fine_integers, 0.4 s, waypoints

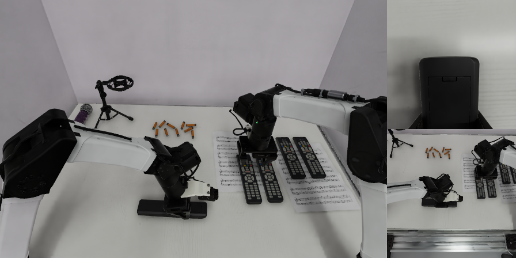R 336 -184 93, 4 -1 -100, -4 100 -1, 62. L 215 24 18, -3 -30 -95, -100 4 2, 48. Camera -176 7 670, 76 0 -65, 1 -100 2
33606,-18429,9327,-581,31021,-130,6177,21488,2410,1781,20053,-20856,2879,4776

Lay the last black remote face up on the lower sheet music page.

33607,-18425,9297,-578,31024,-129,6154,22012,1746,10038,20032,-20433,3621,3642
